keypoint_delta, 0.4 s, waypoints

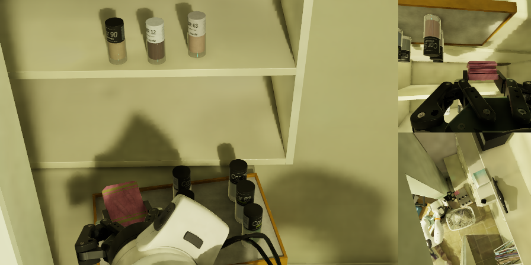R -96 578 545, -26 41 87, -96 0 -29, 48. Camera 1504, -1 63 77, 100 1 0

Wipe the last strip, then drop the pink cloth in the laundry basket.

R503498500461503488537503510
